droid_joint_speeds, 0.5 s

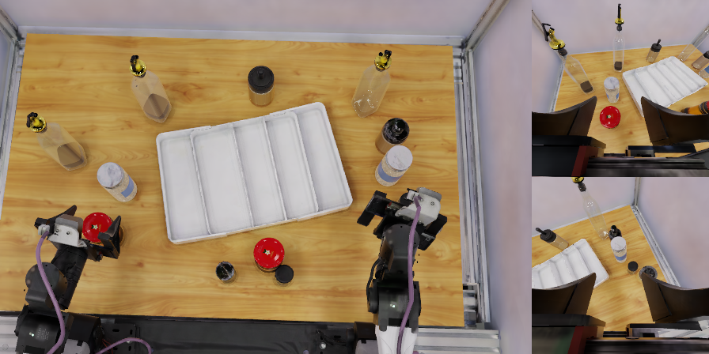R joints -2 45 50 -31 12 12, 277 -346 256, 87 -25 -42, -31 -95 -9, 90. L joints -8 24 34 -20 3 -1, 241 258 251, 96 -20 -19, -20 -98 4, 90. Camera 17 -92 1465, 25 1 -97, 3 -100 0

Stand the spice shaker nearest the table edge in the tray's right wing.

[0.34, -0.12, -0.04, -0.33, 0.07, -0.10, 0.01, 0.06, 0.43, 0.19, -0.18, -0.01, 0.04, 0.01]
